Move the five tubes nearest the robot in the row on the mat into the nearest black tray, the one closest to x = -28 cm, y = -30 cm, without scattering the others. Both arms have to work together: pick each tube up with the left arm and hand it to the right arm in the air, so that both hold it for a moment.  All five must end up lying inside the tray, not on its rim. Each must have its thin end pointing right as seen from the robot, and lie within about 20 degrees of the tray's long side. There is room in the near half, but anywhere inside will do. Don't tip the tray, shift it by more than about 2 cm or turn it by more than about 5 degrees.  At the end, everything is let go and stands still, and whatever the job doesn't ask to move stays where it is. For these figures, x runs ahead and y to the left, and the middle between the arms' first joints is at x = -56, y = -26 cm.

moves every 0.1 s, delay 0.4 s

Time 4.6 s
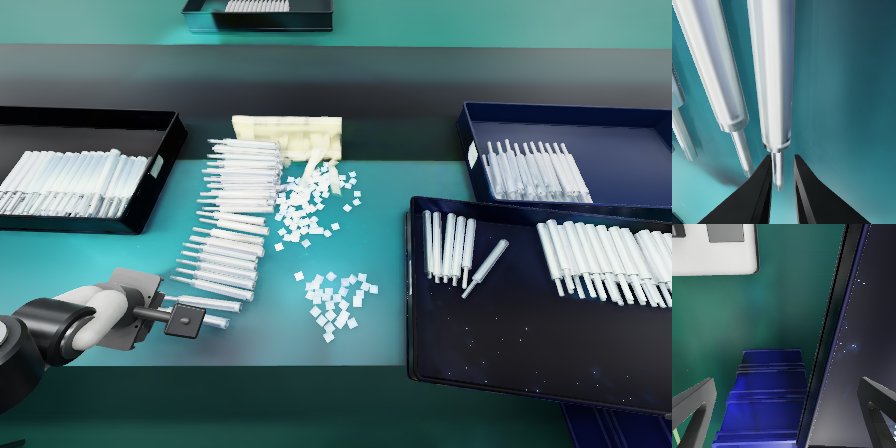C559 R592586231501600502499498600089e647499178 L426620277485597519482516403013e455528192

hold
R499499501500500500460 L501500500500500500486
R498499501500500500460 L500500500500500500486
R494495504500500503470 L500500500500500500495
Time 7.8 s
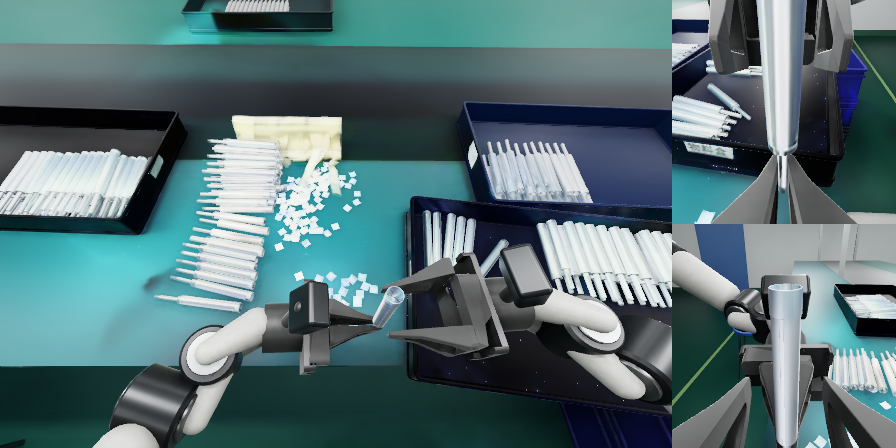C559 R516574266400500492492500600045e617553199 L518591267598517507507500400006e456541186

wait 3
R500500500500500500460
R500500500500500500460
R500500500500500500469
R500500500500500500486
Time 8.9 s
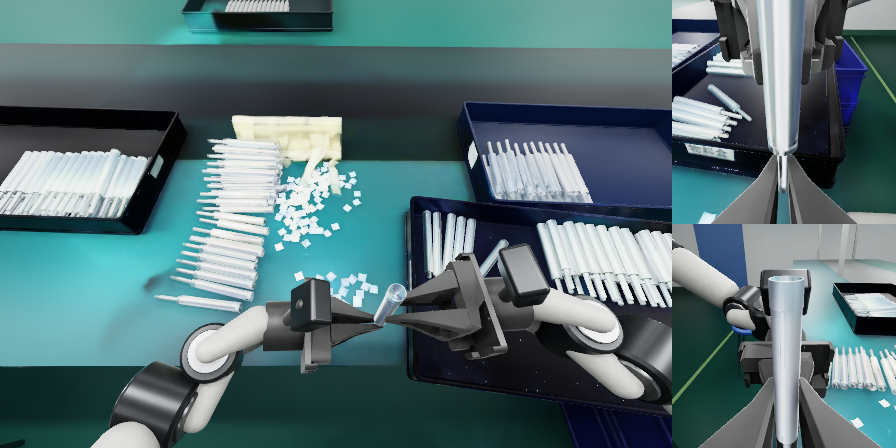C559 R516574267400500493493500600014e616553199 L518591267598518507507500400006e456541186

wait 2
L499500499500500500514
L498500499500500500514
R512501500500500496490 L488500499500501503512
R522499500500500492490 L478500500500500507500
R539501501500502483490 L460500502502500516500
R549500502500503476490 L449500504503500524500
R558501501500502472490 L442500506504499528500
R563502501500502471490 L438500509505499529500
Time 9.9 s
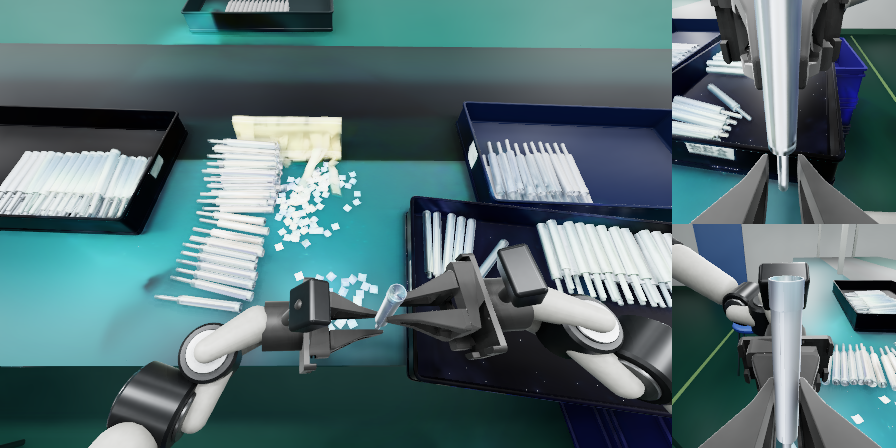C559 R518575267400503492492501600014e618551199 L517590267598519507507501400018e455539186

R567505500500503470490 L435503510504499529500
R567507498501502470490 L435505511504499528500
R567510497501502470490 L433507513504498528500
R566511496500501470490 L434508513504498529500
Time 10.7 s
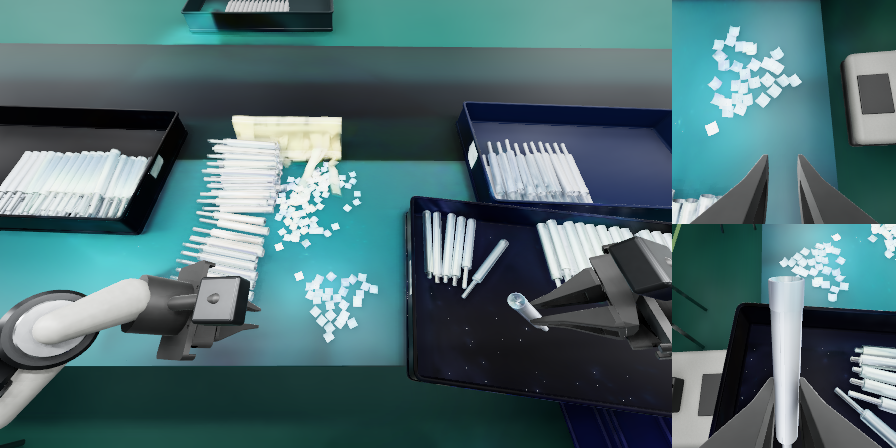C559 R567583268433575499502504600014e640517194 L470596270556583508498511401018e448519184

R541525497499501472490 L458515515505500527500
R535528498499502472490 L461518512504500527500
R522532498499501481490 L469521510503499521500
R514534499499500490490 L475522510503499515500
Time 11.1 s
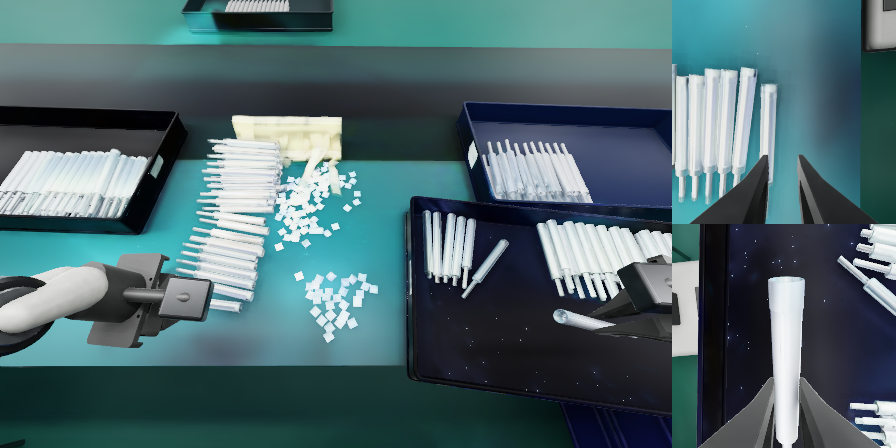C559 R591592266471596500507503600014e641510193 L446601275518597514493515401018e449517186

R509528500500500496490 L483521507502499507500
R503525497 L490521504
R497514497 L496513501
R497505500 L500506500
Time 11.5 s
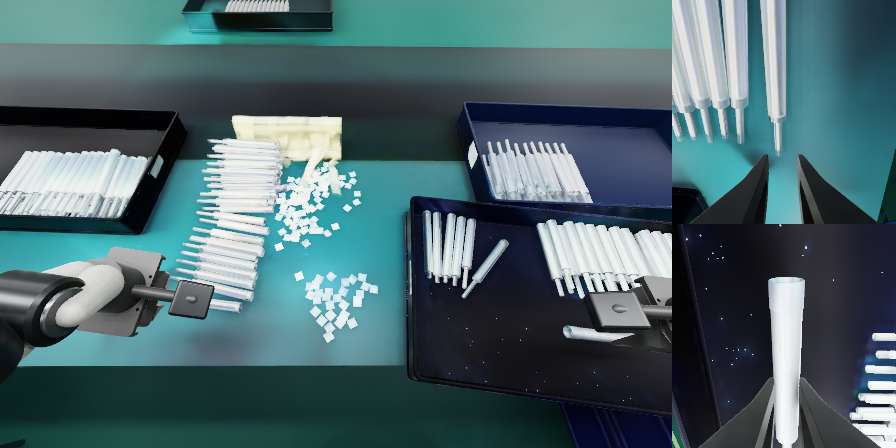C559 R603604267499600500510500600014e637512196 L433607280486597518487516402018e452520190

R498500501
hold
hold
R499506502 L501507502501501499500
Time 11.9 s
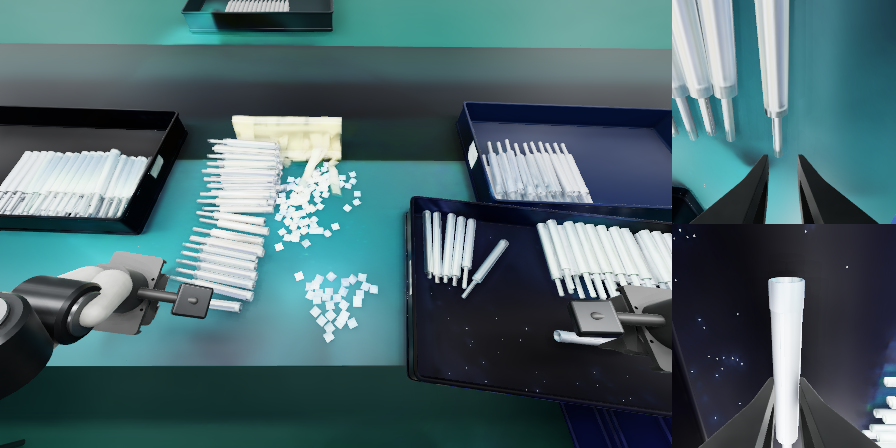C559 R605611265501600499510501599014e636516197 L429613280484597518488516402018e455524192

R500512505 L502513503501502500500
R499515503 L502517501
R498513501 L503517500
R497509500 L501511501
R499506501 L500507501
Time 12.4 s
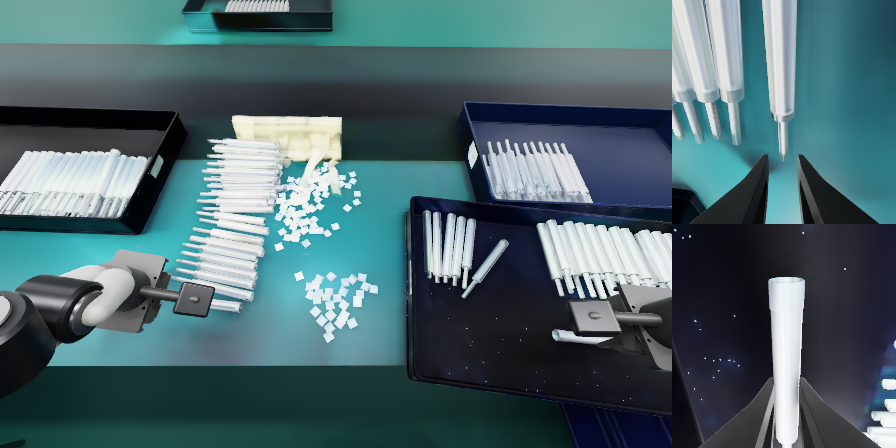C559 R605613267501600499510501600014e636517198 L430614282484597520487518403018e456525193

R499503501 L499505501
R499502500 L499505500
R499502499 L499504499
R499502499 L499503498
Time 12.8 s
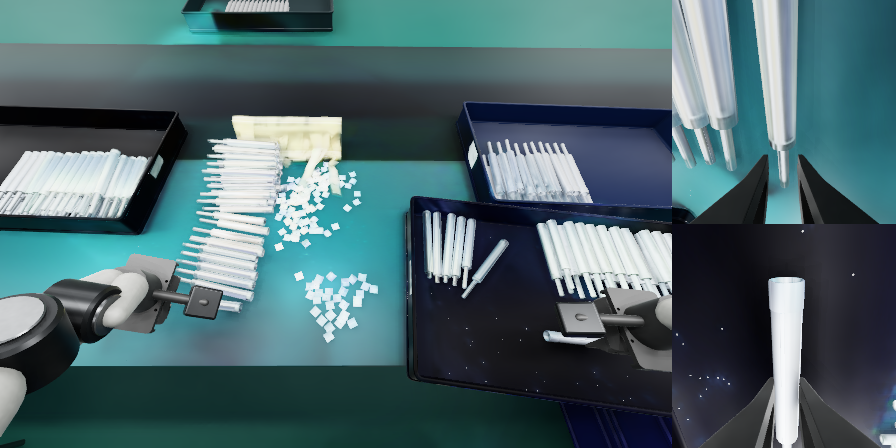C559 R605616267501600499510501600014e635519198 L431618282484597519486517403018e458528195

R499502499 L498502498
R499502499 L498501499
R499502499 L498501499
R500502499 L499501499
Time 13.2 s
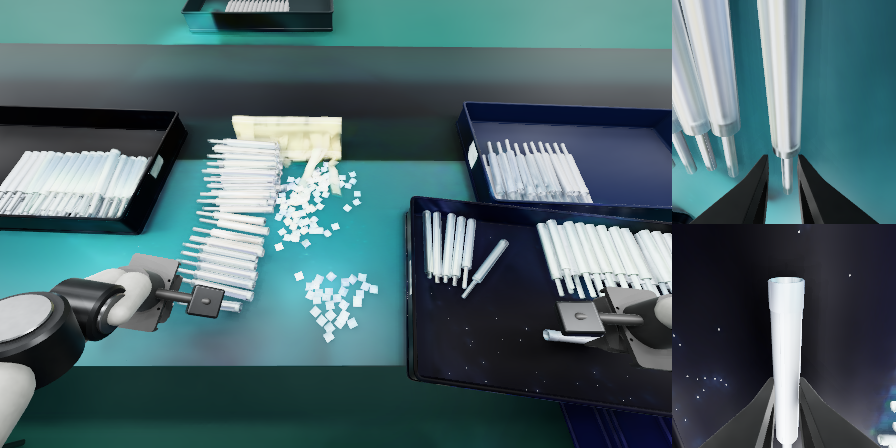C559 R605616267501600499510501600014e635519199 L431619283484597519486517403018e459529196

R499502499
R499502499
R499502499
R499502499
R499502499
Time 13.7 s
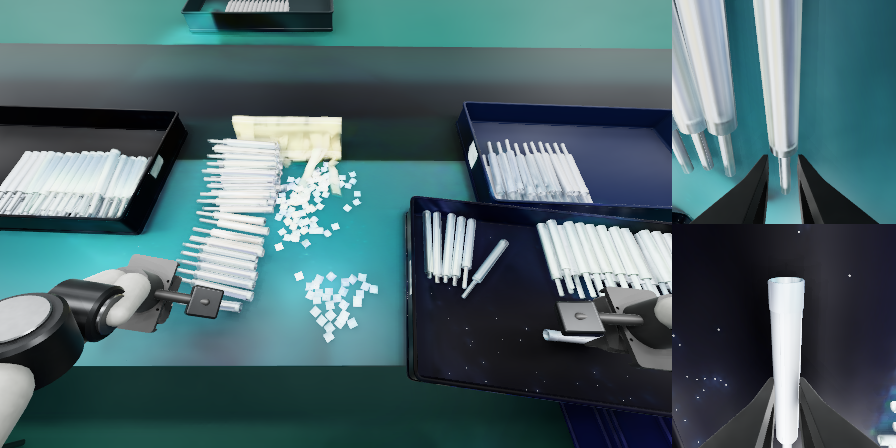C559 R605616267501600499510501600014e635519199 L430619283484597519486517402018e459529196

R500502499
R499502499
R499501499500500500517 L500500500500500499482
R499500499500500500517 L500500500500500499482
R498489499500500500515 L499500500500500500494
R498477500 L500501499499500500495
R489460501500499506500 L501488497499500500495
R485448501500500511500 L503475495499500499495
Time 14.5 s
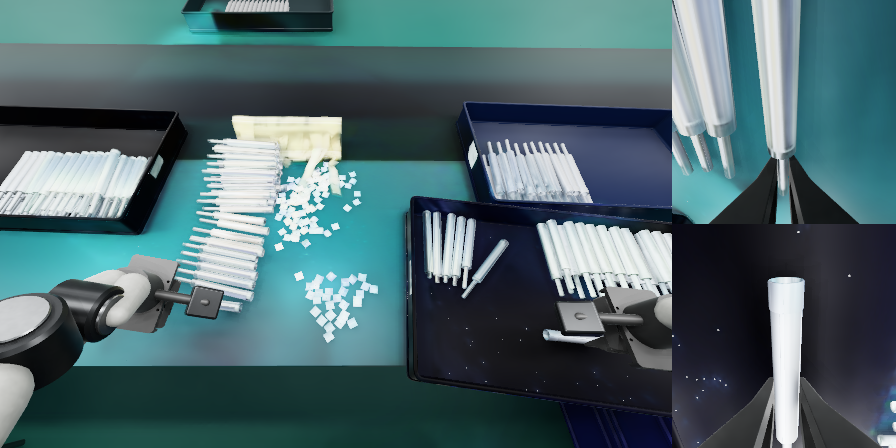C559 R605616267501600499510501600021e635519198 L430619283485597519486517402006e459529196

R479448502500499519500 L508462492499499489495
R473454502501498525500 L509452491498498480495
R467464498500498528500 L518455488496498474495
R463472495499498528500 L529463487496499472495
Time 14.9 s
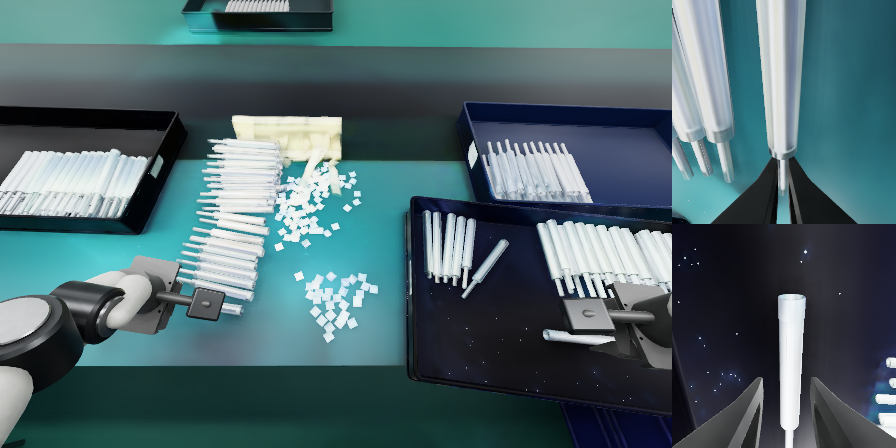C559 R600608267495600499509501600030e636516197 L433619281487597519485517403006e458528195

R455477495499497528500 L542472486496500471495
R451478497500497527500 L548477486495500470495
R446479499500497528500 L553485484494500470495
R443481499500497528500 L556488484495501471495
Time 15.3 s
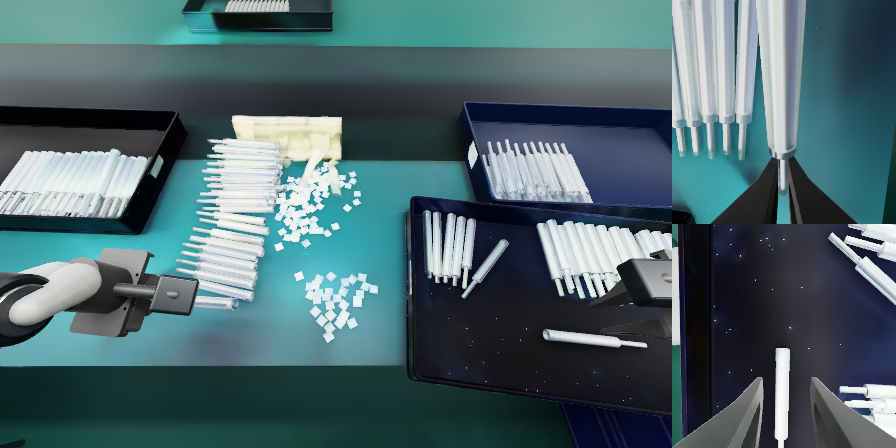C559 R588590269461592501506502600030e641511193 L439603277515598516493517402006e451520189

R438485498500497529500 L561490485495501471495
R440488499500498529500 L563493484495501470495
R441491499499498529500 L566497485494501470495
R439491498499497529500 L567499486494501470495
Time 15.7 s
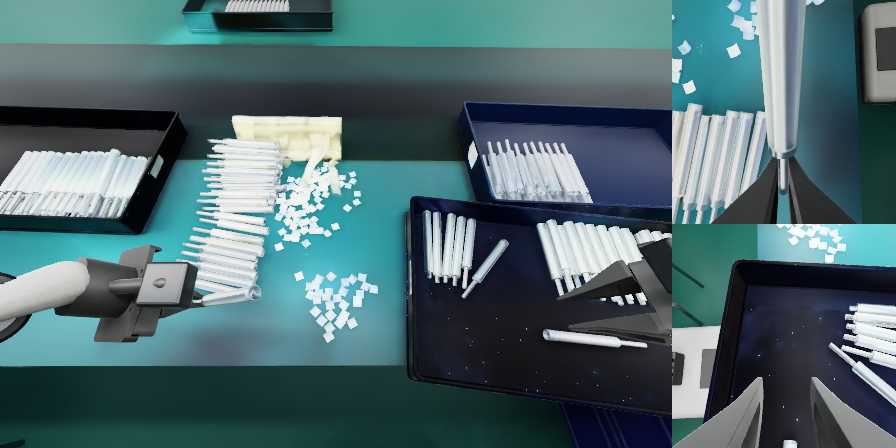C559 R568581268429571499501503600030e642518192 L460594274555583513501515401006e449520186

R440491498500497529500 L570499490495501469495
R441492497500497529500 L570500491496502469495
R447494496500497522500 L560501493496502477495
R453495495500497515500 L552499496498501484495
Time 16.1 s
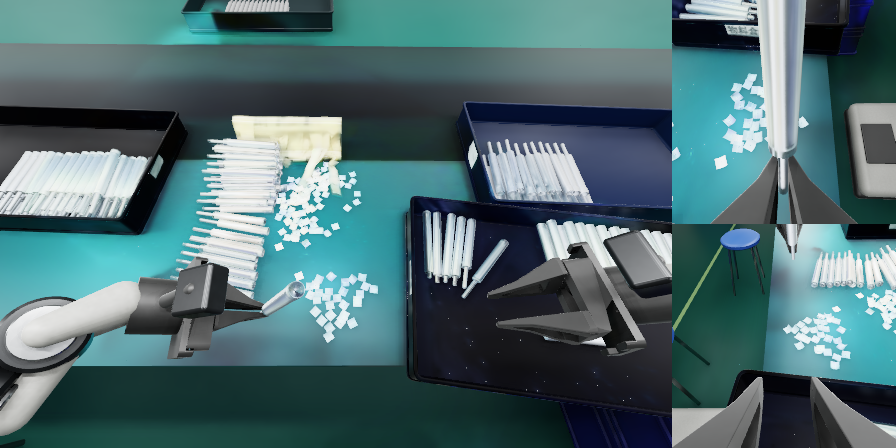C559 R542577268406533496497502600030e633536196 L488590270586550510507507401006e450528184

R467494497501497507500 L536495500500500492495
R476494498500498503500 L525495502500500497495
R489497498 L513498501
R497500499 L505499501
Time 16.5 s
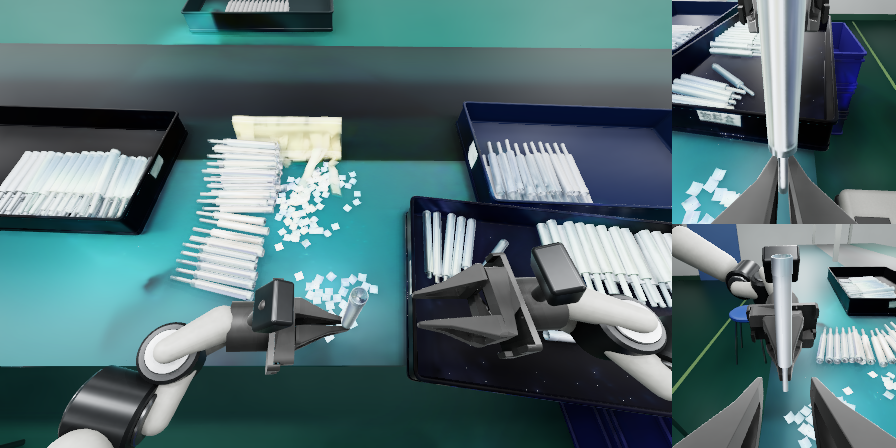C559 R521576267400503495495501600030e621551198 L512592266598520505505500400006e455539185

L502498501
hold
hold
hold
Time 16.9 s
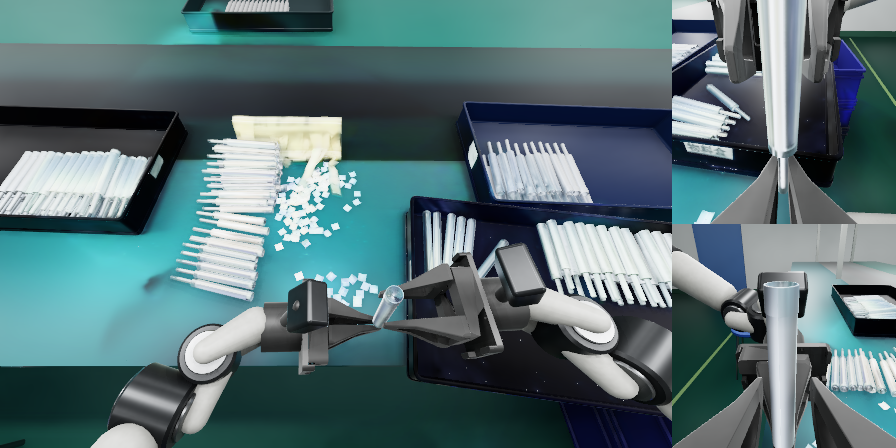C559 R515574267400499493493500600030e616554199 L518591267598517506506500400006e456541186

hold
hold
hold
hold
R501500500501500500470
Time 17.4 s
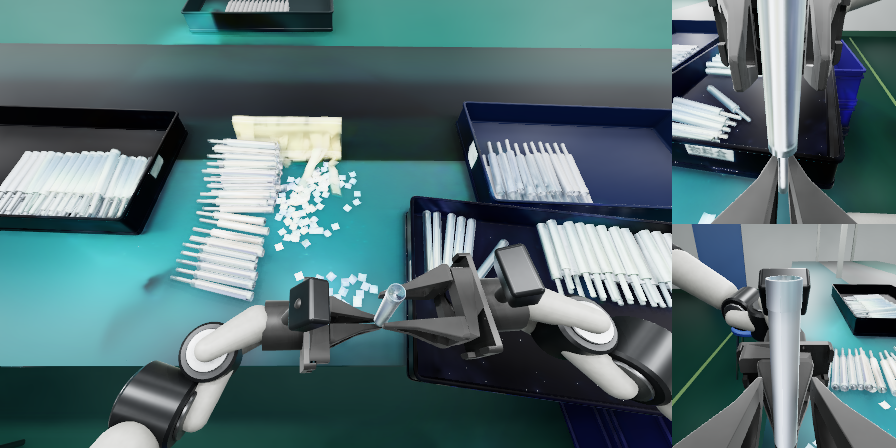C559 R515574267400500493493501600030e616554199 L518590267598517506506500400006e456541186

R500500500501500500470
R500499500500500500484
R501500500500500500486
R500499500500500500486
R500499500500500500486
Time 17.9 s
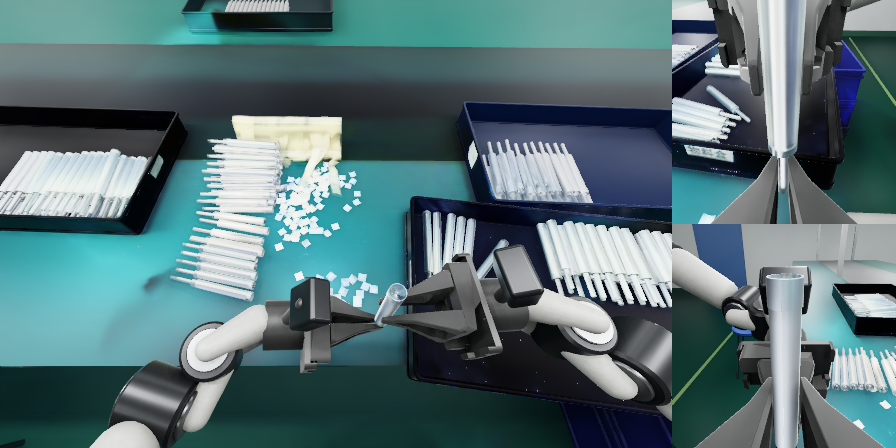C559 R515574267400500493493500600015e616554199 L518590267598517506506500400006e456541186

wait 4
L499500500500500500514
L498500500500500500509
R510500501500500497490 L488500500501500504507
R521501502500501493490 L478499500502500508500
R536502503500502485490 L464499503503500517500
R544502504500502479490 L456500505504500524500
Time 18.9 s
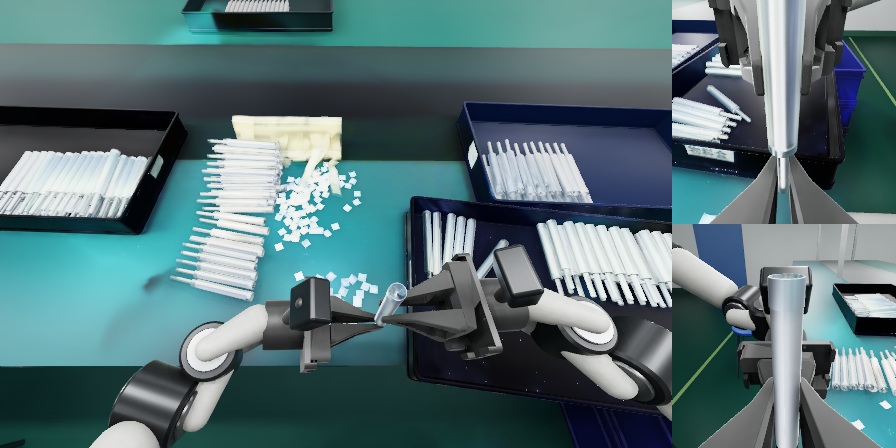C559 R515574267400500493493500600015e617553199 L518590267598517506506500400015e456540186

R552502505500502475490 L450500509505500528500
R557503507500503474490 L446499511506500529500
R560506506500502473490 L445502513506500529500
R561508505500502473490 L445503514506500529500
